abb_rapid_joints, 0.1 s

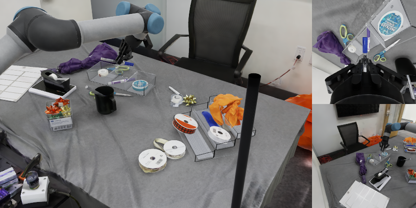R joints -196 -28 33 -70 -67 13, 792 20 140, -27 49 -83, -59 -77 -25, 13. Camera -243 -936 837, 67 48 -56, 58 -81 0
MoveAbsJ [-195.6,-27.9,33.2,-69.7,-66.6,12.6], vmax, fine, tool0;
g_MoveTo 13.1;

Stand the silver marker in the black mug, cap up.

MoveAbsJ [-195.6,-28.0,33.1,-69.7,-66.6,12.6], vmax, fine, tool0;
g_MoveTo 0.0;
